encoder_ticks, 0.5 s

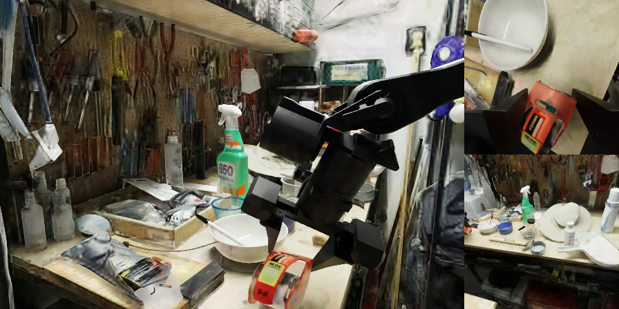R joints 14 108 88 -47 17 88, 444 62 61, 43 -19 -88, -89 -26 -38, 55. Camera 323 474 290, 45 -87 -19, -89 -46 -1
2208,3282,3053,1513,2236,3045,55

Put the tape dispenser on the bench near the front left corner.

2209,3286,3035,1536,2236,3046,75
